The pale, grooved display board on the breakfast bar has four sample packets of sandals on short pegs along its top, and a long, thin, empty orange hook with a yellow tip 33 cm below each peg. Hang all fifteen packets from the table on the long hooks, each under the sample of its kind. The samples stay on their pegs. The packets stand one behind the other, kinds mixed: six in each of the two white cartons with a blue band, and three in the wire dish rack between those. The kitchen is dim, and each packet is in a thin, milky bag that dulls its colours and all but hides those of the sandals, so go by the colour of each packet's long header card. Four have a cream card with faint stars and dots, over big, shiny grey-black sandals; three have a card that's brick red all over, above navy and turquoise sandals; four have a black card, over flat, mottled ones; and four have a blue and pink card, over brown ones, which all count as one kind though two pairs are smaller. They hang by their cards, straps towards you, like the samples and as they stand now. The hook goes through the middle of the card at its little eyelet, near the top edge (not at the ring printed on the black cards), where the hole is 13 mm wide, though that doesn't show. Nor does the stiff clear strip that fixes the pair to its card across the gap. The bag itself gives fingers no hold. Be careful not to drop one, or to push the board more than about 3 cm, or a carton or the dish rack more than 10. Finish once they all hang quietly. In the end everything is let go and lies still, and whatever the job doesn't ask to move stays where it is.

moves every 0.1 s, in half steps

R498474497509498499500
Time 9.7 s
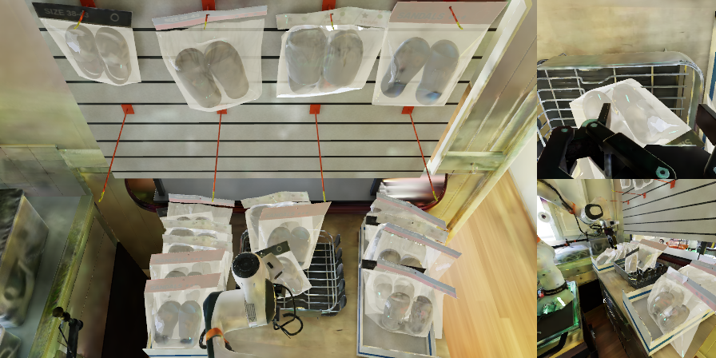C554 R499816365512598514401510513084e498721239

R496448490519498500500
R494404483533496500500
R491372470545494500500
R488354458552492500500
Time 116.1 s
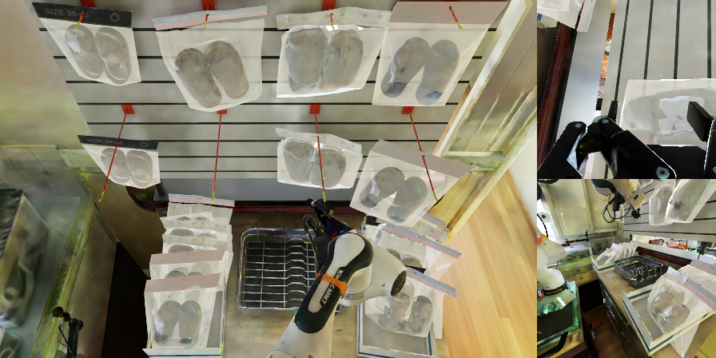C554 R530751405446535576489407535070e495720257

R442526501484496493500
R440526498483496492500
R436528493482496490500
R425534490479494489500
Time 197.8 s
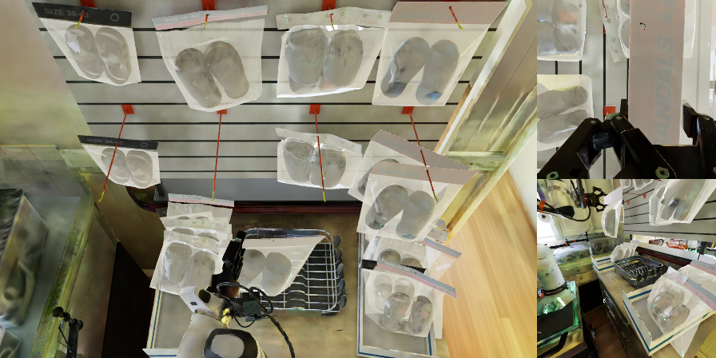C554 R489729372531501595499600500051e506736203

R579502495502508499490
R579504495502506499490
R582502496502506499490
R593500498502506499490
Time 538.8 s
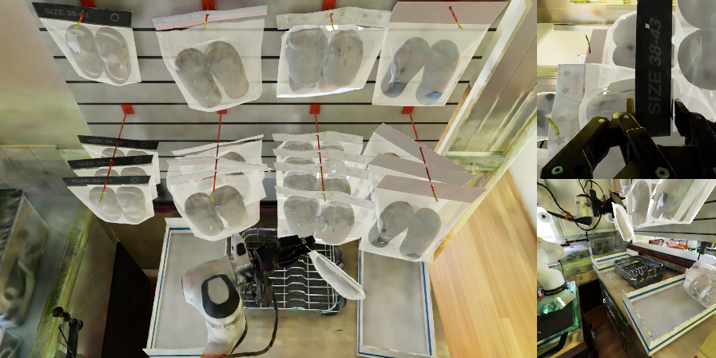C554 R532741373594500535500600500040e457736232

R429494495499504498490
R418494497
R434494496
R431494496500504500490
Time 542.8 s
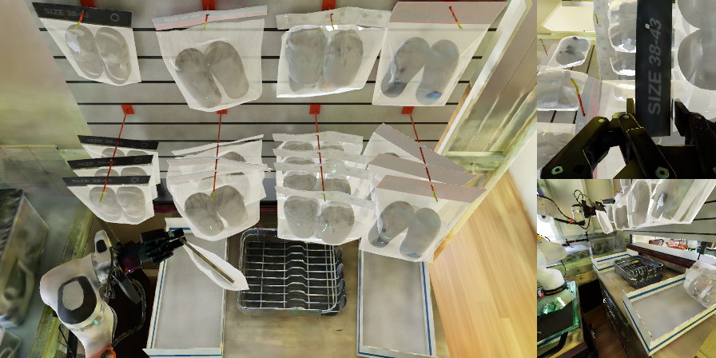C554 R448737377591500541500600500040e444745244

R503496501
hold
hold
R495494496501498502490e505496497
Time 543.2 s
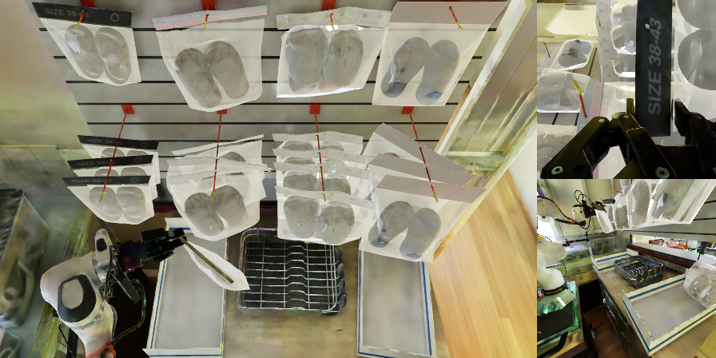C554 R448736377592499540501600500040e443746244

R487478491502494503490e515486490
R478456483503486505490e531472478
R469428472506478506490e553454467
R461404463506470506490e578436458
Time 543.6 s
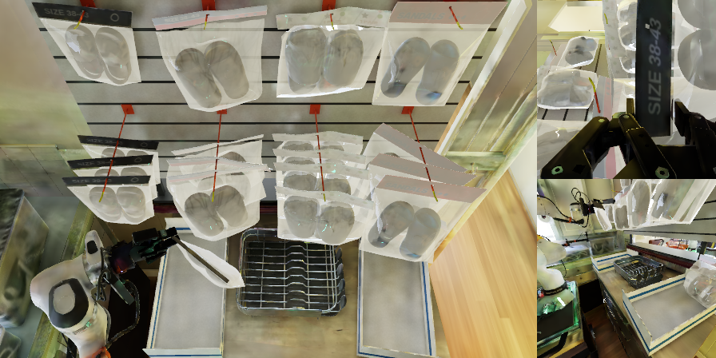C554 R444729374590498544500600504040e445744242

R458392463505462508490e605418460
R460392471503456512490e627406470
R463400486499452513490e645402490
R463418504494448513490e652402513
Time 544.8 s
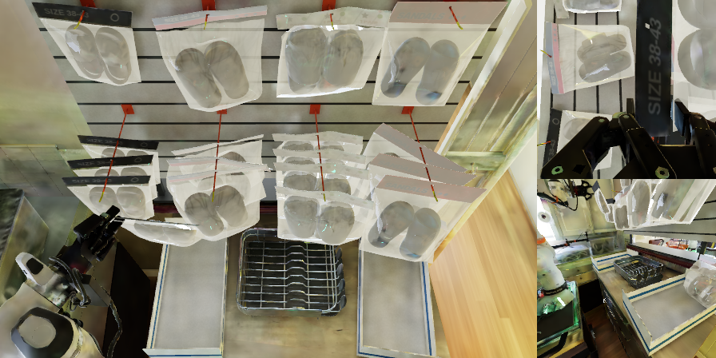C554 R415699372548500588495600503040e484722253

R289628540492448486490e484514621
R293630523494452487490e470520606
R308624509494458487490e462522590
R333610501498464489490e462522571
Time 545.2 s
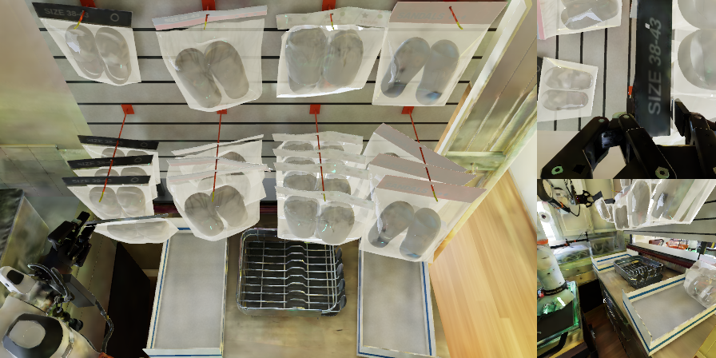C554 R394710374533499595502600500040e483723265

R364592498497470492490e467520553
R397574498500476496490e474514538
R421560498499482498490
R432552497501484497490
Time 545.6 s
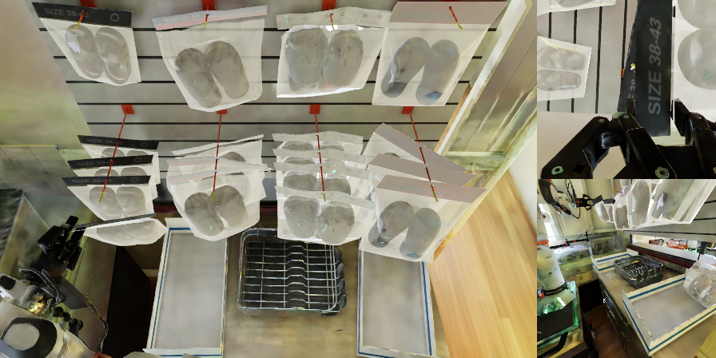C554 R387714375528499596504600500040e480724269

R434550496501484497490
R436552495501484497490
R436554495501484497490
R446550496499486498490
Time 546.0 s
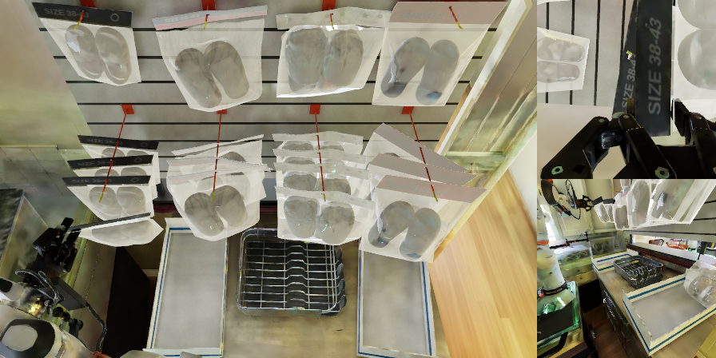C554 R382717375524499597504600500040e479725270

R465538496499490498490
R485518498
hold
R505494497
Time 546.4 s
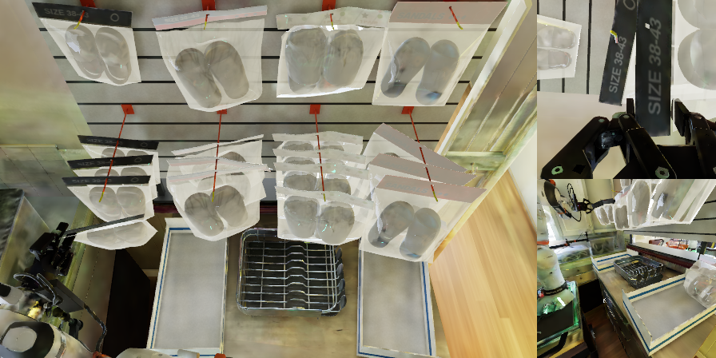C554 R378722375521500598505600499040e478726272

R507492496
R507492496
R507494496
R505496497
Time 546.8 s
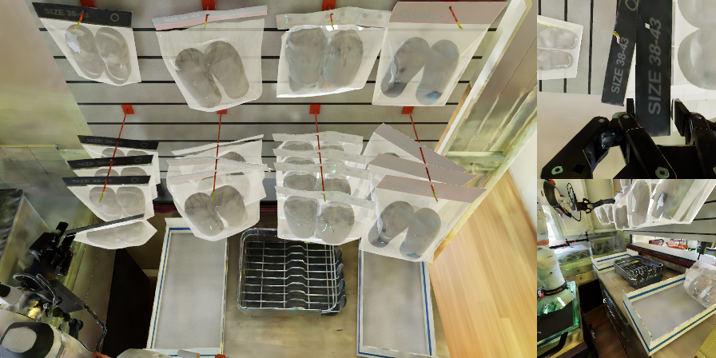C554 R378721374521499598505600500040e479725271

R506498499
R504502500
R503504501
R503504501
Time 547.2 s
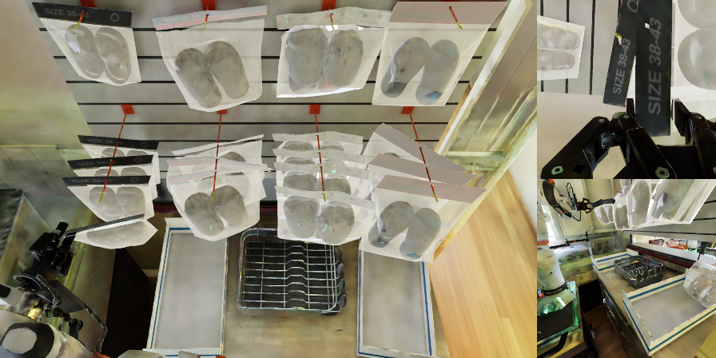C554 R379720374521499598505600500040e479725271

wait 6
R498486508
R494470518
R491450531
R485434545
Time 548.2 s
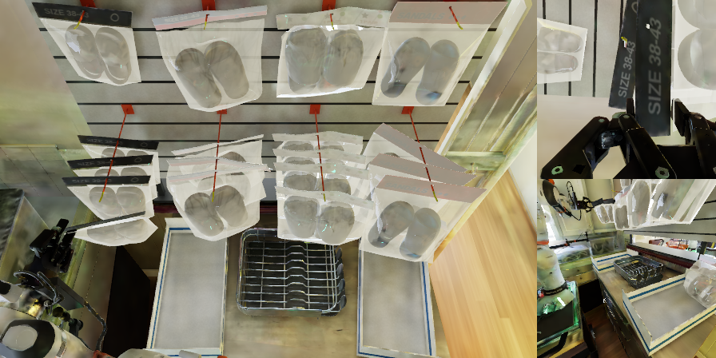C554 R380717375521499598503600501040e479725271

R485448547
R483466548
R483486544
R482494539
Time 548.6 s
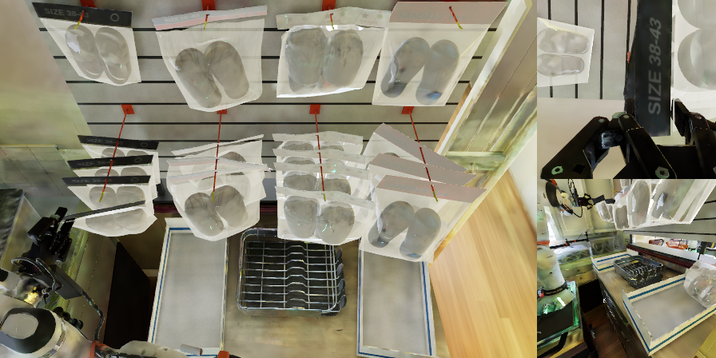C554 R380711380521499598502600500040e478726273

R483496529
R483496522
R483494518
R485494517500500493490
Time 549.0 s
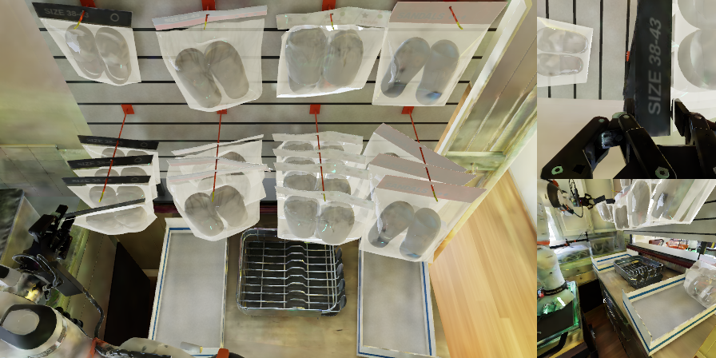C554 R380711381521499598503600500040e478727275

R485494517500500493490
R485498514
R489502509
R495502503
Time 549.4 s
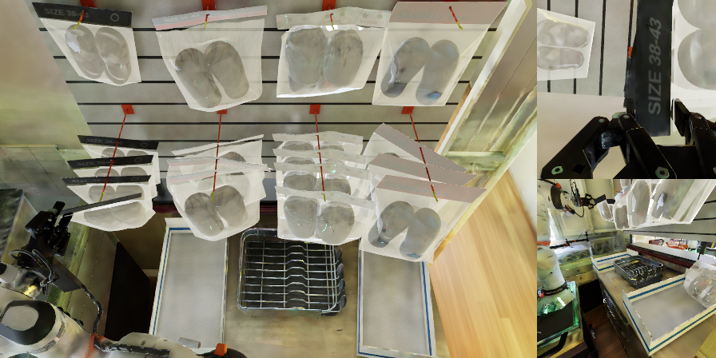C554 R377711383520499598505600500040e476728277

hold
R505498497
R507498496
R507498496
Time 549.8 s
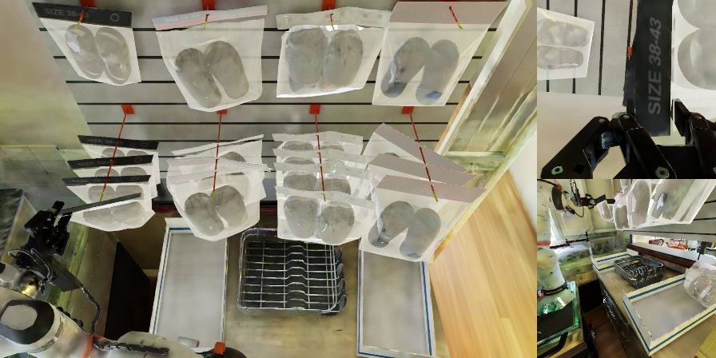C554 R377711383521499598505600500040e476728278

R505500497
R503500498
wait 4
R504500502
R504500507
R506500513
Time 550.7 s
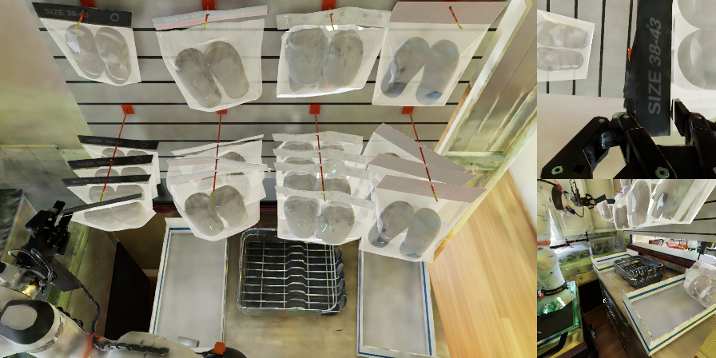C554 R378711384522499598505600500040e476728278

R504500518
R503500517
R500500519
R498502520
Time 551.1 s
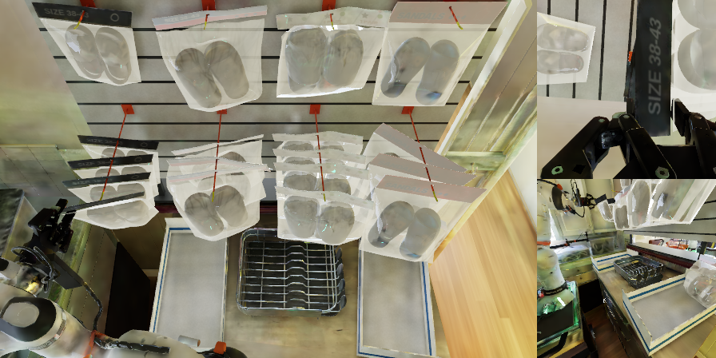C554 R379711385523498597506600500040e476728278

R497502521
R493506523
R493508526
R491508527
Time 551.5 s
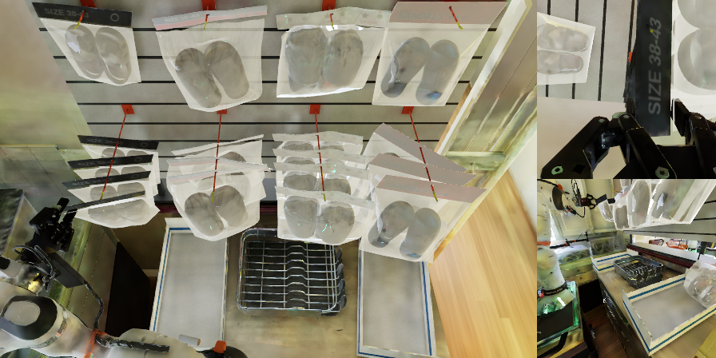C554 R379711386523498597506600501040e476729279

R493506526
R492504521498496504490
R494502518498496504490
R493500516498496504490
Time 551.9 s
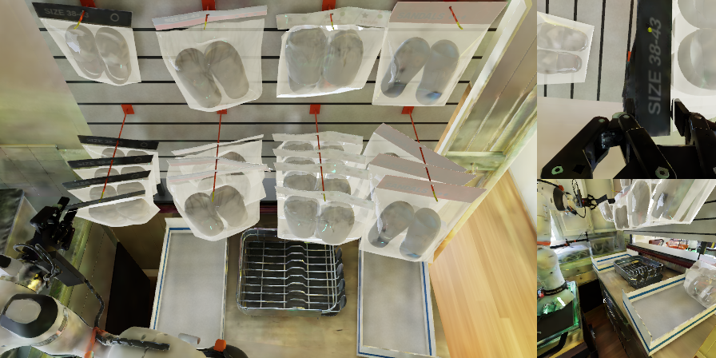C554 R379712387523498597507600500040e475729279

R493500516
R493500516
R495502515
R495502510
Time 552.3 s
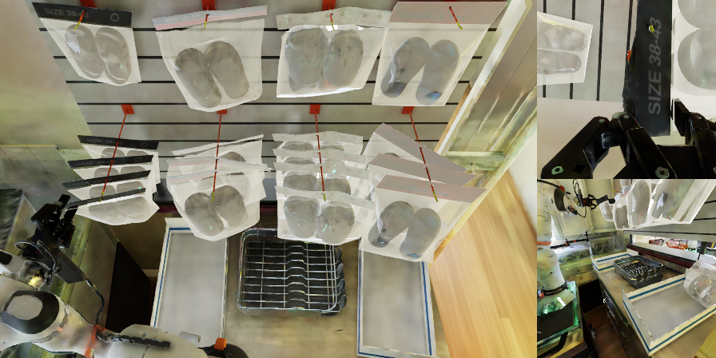C554 R379712389522499597505600500040e475729280

R495502503
R496502498
R497502495
R500502496
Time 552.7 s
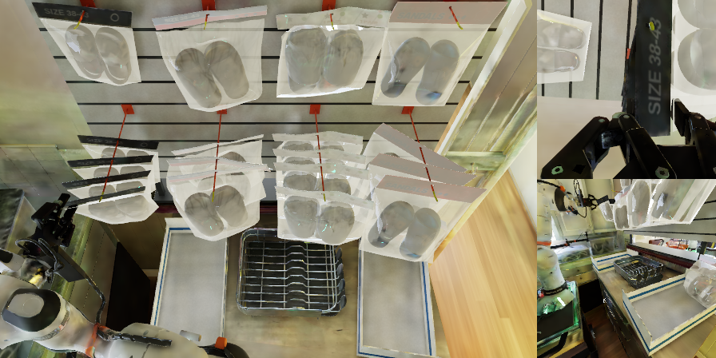C554 R379712389521499598505600500040e475730281

R500502496
R500502496
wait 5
R504502510
R504502521
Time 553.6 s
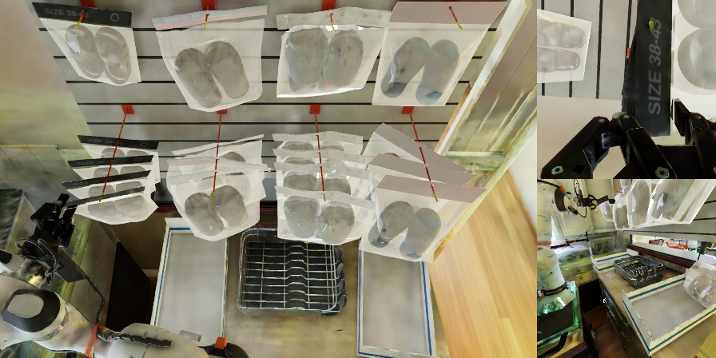C554 R379712389521499598505600500040e475730281

R503504524500490500490
R500502523500482500490
R502500522500476500490
R511498517501478502490
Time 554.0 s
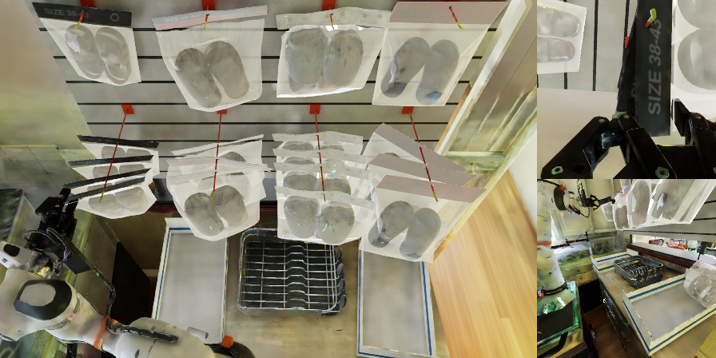C554 R377713395513501599505600499040e478729281

R513496509501486502490
R512496504503492501490
R508496505
R506496506
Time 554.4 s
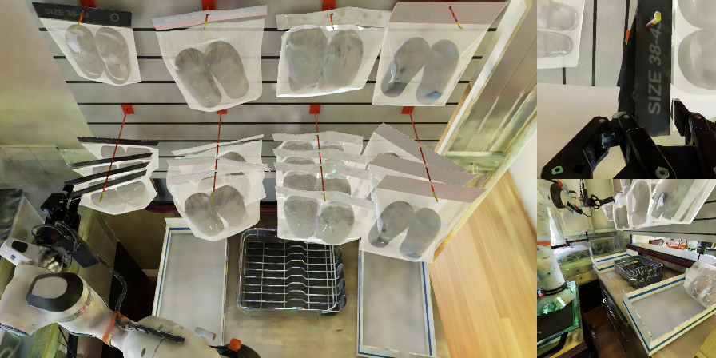C554 R378713397508501600506600499040e480728280

R506494510
R505494508
R504494507
R502494503
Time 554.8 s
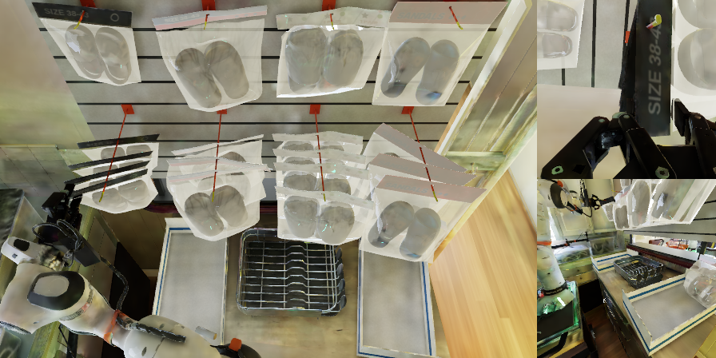C554 R379713398508501600506600499040e480728280

R502494503
R501494502
R503494501
R502494499
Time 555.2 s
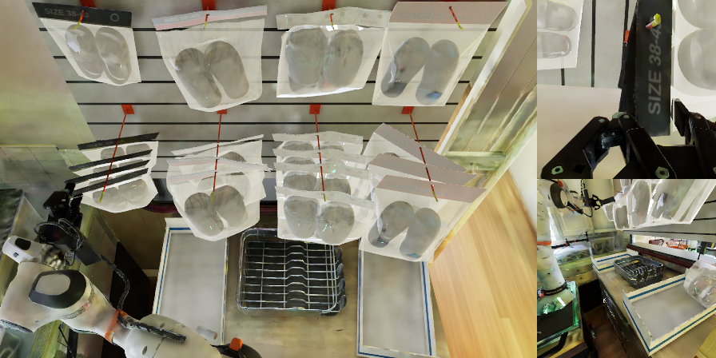C554 R379713399507501600505600499040e480728280

R501492497
R500494496
R500494496
R500496496
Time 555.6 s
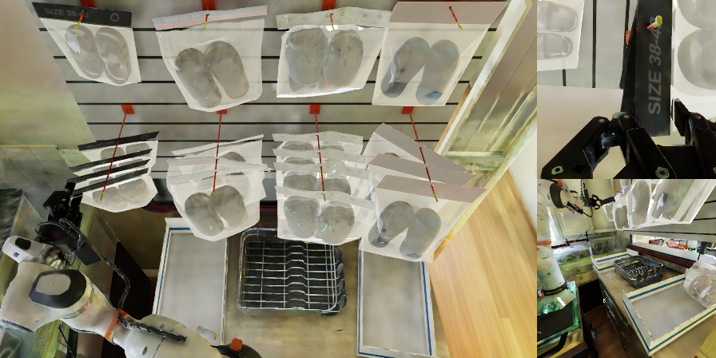C554 R379712399507500600505600499040e480728280

R500496496
hold
hold
hold
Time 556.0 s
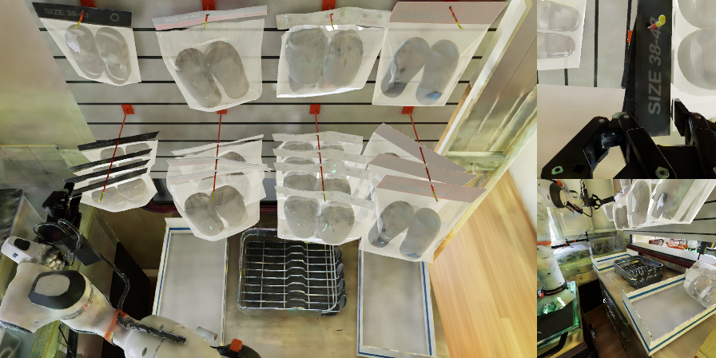C554 R379712398507500600505600500040e480727280

R501502502500500500524
R501502502500500500524
R500502500500500500524
R500506500498500501517
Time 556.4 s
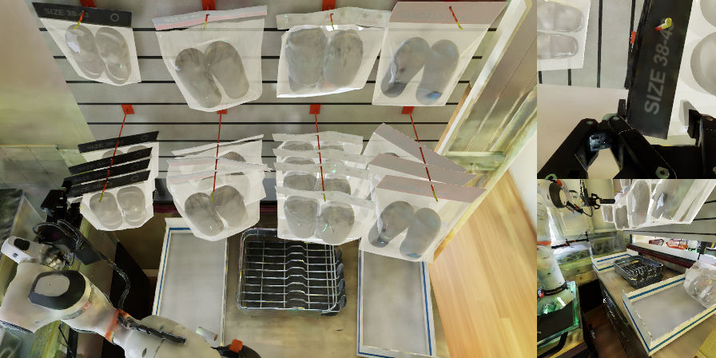C554 R379711398507498600505600501059e481727279

R498512501497500502508
R498512501
R498512501
R498510501
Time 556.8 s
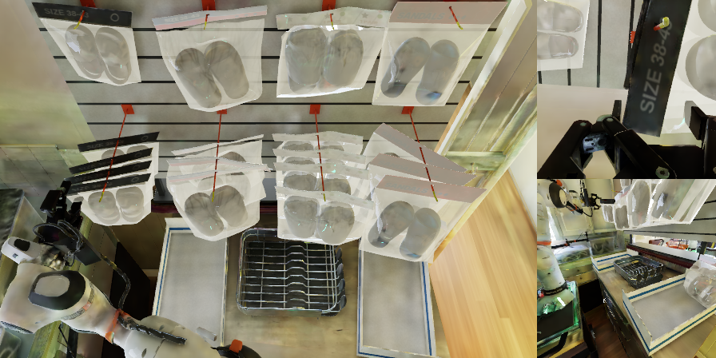C554 R379711398507498600505600501064e481727279

R499508503
R499506503
R501506502
R501504502
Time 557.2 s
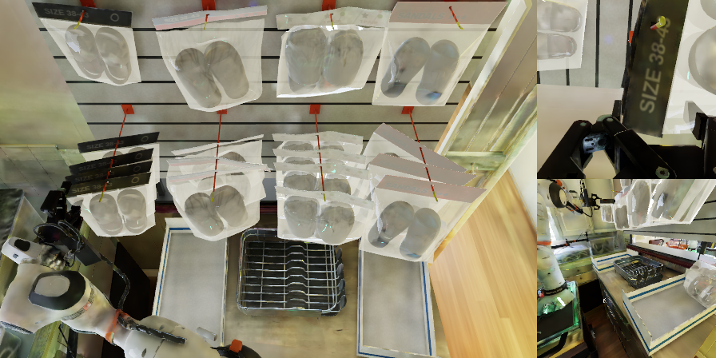C554 R379712398507499600505600501064e481727279

R499504484
R498502466
R497508438
R498514414
